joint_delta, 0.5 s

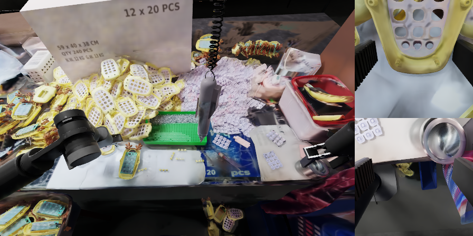R joints -58 62 88 -104 34 136 12, 444 -428 96, -5 -1 -100, -3 -100 1, 75. L joints -120 -84 149 -98 -10 112 -87, 521 277 12, 23 23 -95, 50 -86 -8, 73. Camera 262 -34 597, 57 5 -82, 4 -100 -4

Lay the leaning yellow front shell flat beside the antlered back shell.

L498496502501501502498501
